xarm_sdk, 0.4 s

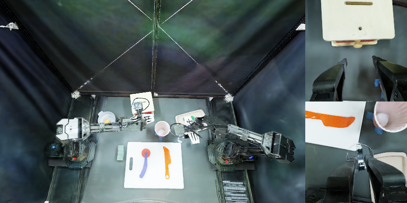R 75 -179 194, -9 35 -93, 97 23 -1, 10. L 204 63 134, 55 -2 -83, 18 -97 14, 44. Camera -165 8 1134, 44 -1 -90, 2 -100 2
right.set_servo_cartesian([75.5, -178.6, 193.7, -179.6, -21.4, 103.1])
right.set_gripper_position(141)
left.set_servo_cartesian([203.8, 63.3, 134.2, 170.7, -32.2, 15.3])
left.set_gripper_position(612)

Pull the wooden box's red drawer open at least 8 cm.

right.set_servo_cartesian([76.6, -177.6, 194.7, -179.6, -21.6, 103.1])
right.set_gripper_position(0)
left.set_servo_cartesian([212.3, 61.7, 116.8, 169.3, -31.0, 15.8])
left.set_gripper_position(518)
